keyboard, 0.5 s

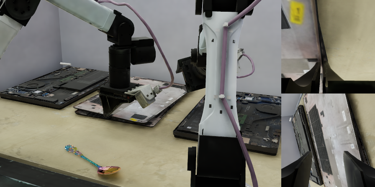R 125 313 1033, -6 45 89, 27 87 -42, 45. L -89 394 967, -1 100 1, -50 0 -86, 2. Camera 418, 0 33 94, 100 0 0

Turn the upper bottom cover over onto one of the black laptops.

R> a2 f11 w11 i3 e1 j4 x1 L> a10 r51 s1 k2 q1 j2 x2
